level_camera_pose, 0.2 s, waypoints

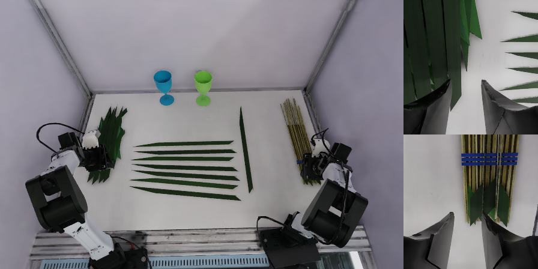R 426 931 419, -3 84 55, 100 2 1, 35. L -403 935 456, 26 83 49, 95 -31 2, 36. Camera 985, -1 84 55, 100 1 0
R606733355497584555600502501035 L399734364526583549595469502036

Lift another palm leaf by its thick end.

R592727352502580560600504492036 L412719360528581551593463507036
